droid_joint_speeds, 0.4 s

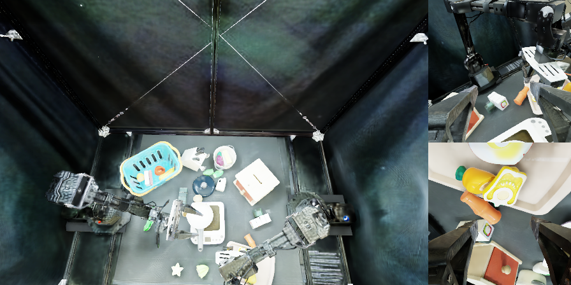R joints 28 28 -4 -6 92 -57, -154 -132 65, 31 -35 -89, 10 94 -33, 63. L joints -8 1 59 6 -67 20, -74 44 210, -24 -96 12, -91 18 -38, 65. Camera -173 6 1137, 44 -2 -90, 1 -100 3

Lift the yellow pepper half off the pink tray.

[-0.09, -0.07, 0.13, 0.16, -0.15, -0.09, 0.03, 0.01, -0.01, 0.00, 0.01, 0.00, 0.01, 0.01]
